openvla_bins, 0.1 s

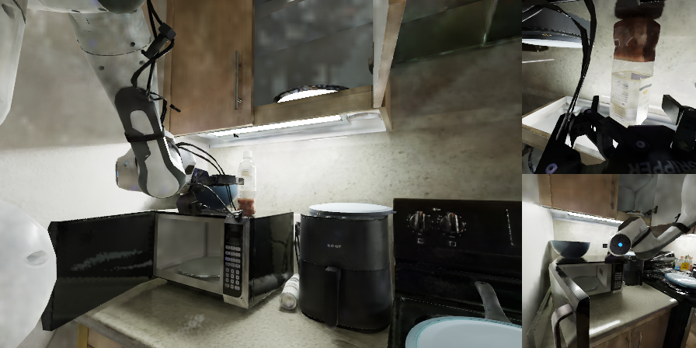R -81 28 828, 80 8 59, -60 8 80, 87. Camera 359, 1 -100 7

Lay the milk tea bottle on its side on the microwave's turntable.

134 129 133 128 128 129 255
